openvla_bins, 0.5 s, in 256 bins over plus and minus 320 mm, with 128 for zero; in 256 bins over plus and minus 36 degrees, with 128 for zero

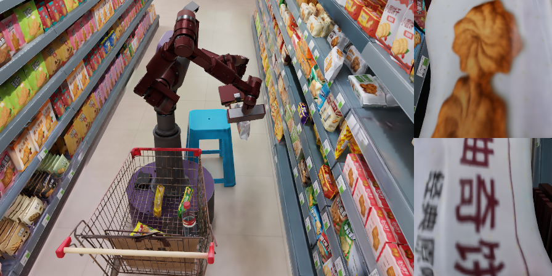R 170 -79 1710, 1 22 98, 99 -14 2, 42. L 163 -107 1753, 19 97 -18, -98 19 0, 72. Base. Head -8 34. Camera 921, 0 -83 -56

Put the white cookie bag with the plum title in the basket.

126 128 128 128 126 128 97 127 117 130 128 129 128 199 128 128 128 128 128
